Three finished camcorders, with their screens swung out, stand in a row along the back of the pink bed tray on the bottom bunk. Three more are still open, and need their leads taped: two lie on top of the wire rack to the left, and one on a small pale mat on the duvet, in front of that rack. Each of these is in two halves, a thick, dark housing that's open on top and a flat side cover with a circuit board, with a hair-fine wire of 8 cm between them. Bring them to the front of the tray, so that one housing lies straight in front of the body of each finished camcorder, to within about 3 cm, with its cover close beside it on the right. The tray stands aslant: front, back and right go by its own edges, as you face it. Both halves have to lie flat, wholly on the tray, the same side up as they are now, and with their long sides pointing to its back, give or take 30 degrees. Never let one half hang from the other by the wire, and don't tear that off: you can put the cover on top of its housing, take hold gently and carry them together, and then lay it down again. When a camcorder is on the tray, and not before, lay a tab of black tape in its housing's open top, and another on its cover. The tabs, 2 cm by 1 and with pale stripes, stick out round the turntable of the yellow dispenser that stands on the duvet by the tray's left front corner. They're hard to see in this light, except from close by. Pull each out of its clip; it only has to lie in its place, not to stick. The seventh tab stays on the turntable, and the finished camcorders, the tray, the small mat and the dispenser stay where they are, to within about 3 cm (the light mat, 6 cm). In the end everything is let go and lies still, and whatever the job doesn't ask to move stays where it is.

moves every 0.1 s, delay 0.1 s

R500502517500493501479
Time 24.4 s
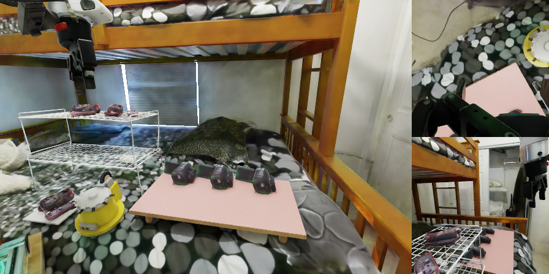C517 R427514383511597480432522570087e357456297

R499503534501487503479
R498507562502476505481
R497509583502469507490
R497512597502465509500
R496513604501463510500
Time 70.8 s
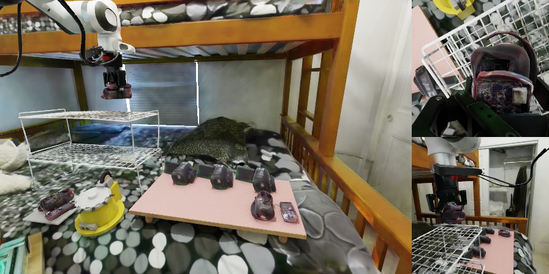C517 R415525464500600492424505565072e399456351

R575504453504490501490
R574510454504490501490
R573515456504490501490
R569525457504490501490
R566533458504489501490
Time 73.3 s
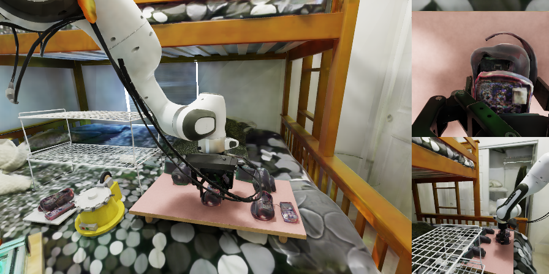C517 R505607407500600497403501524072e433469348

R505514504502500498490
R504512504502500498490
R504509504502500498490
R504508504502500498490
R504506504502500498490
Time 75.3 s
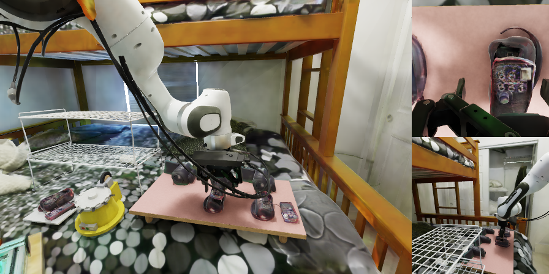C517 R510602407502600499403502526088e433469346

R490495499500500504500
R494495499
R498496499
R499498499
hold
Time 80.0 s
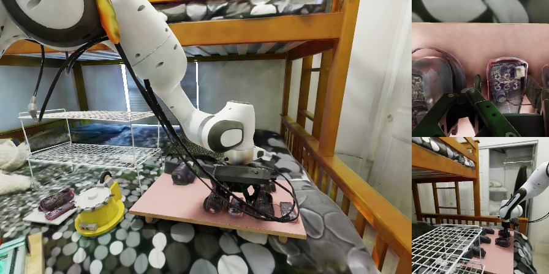C517 R525610399500600500403500523054e443477346

R499498500
R499498500
R499498500
R499498500
R499498500
R499498500
R499498500
R499498499
R498499499
hold
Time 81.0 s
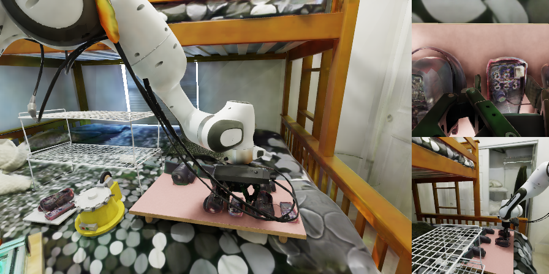C517 R525610399500600500403500523054e443477345

hold
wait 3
R498495500
R496490500
R495481500
R494473500
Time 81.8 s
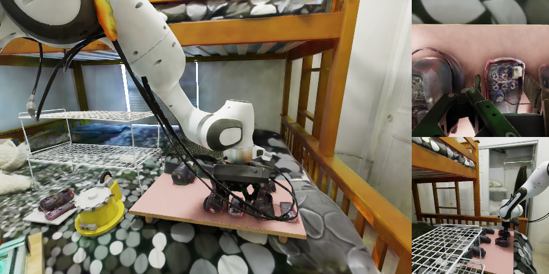C517 R525607398501600500403501523054e441474345

R491460499
R488450497
R473451497500502502500
R459456496501503502500
R434469497501504502500
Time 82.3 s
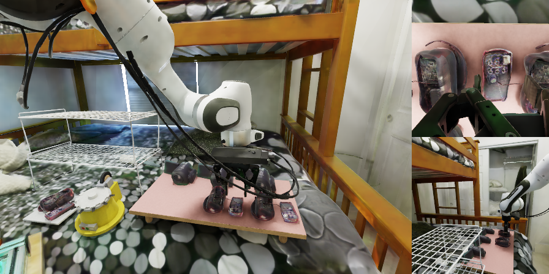C517 R520592398503600499403503524054e431466341

R415478498501504502500
R404483499502504501500
R400484501503504499500
R400484500503504499500
R402483499503505498500
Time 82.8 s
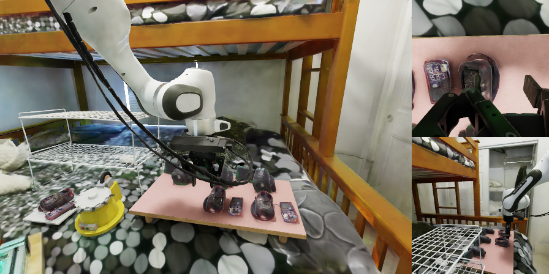C517 R490587399501600499404501527054e414455336

R404482498503505498500
R406481499503505497500
R407481499504505497500
R408481500504505497500
R408482502504505497500
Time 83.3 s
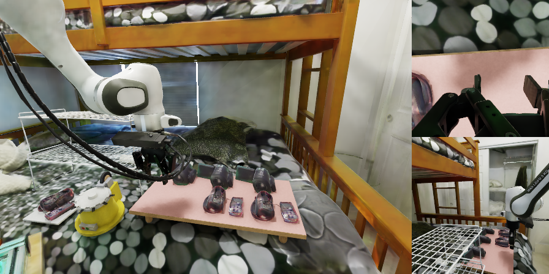C517 R451583399503600499405503532054e389449326

R409482505504505497500
R409485510504505497500
R409487513504504498500
R409491517503504498500
R410493521502504499500
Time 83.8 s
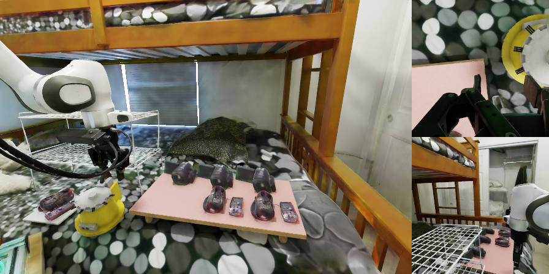C517 R417581403507600502407506536054e371449315

R409495523502504500500
R408496525502504501500
R407501525501505501500
R407504527501505501500
R411518525501504502500
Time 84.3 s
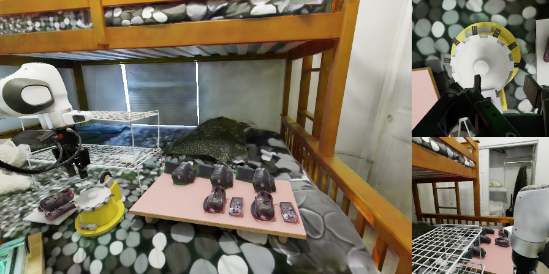C517 R386582408513599503409510541054e365450313

R415532523501504504500
R423550515501504505500
R431562508501504505500
R445562506500503507512
R453556506500503511512e508510572
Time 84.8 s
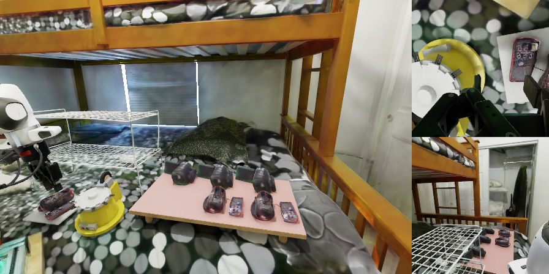C517 R368600407521598503412517543061e370450326

R460537511501504513510e497511549
R467527513501503512500e478512532
R475523510500502508500e458513519
R481520507500501504500e444512509
R485516507e436511501
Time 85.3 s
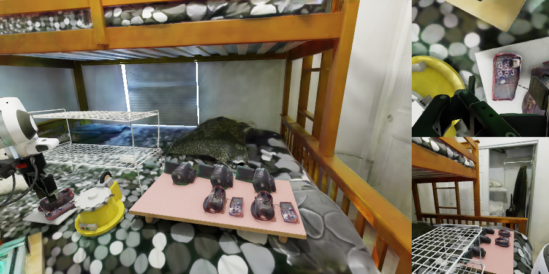C517 R361605407510599503412508546066e382450339

R489512508e433509496
R492509510e433509493
R494507511e435508491
R496506511e436508490
R496505511e439507490
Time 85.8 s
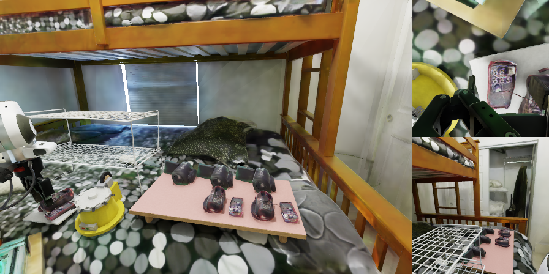C517 R360607407510599503412508546066e381451341

R497503511e441507489
R499502512e445506489
R500500514e449506488
R502498517503498499500e455505489
R502496520504498499500e462505489
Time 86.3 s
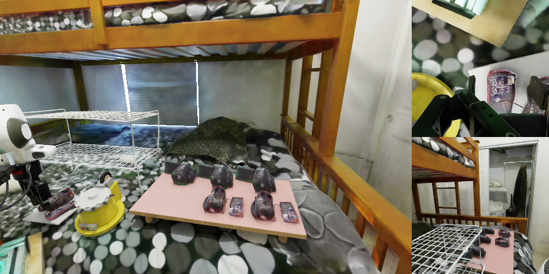C517 R358609405509600500412508548066e374452340

R503494521505498498500
R503495520505498498500
R504495519504498498500
R503495518503498499500
R503495518503498499500
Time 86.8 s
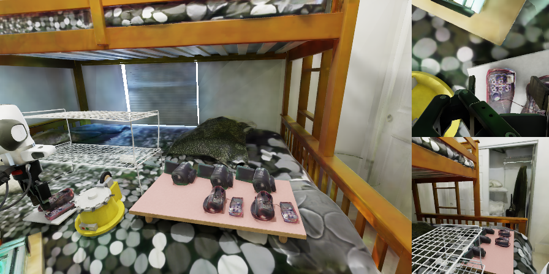C517 R359609406510599501412508547066e368452338

R502495518503498500500
R501495516
R500497512
R499498507
R499500503
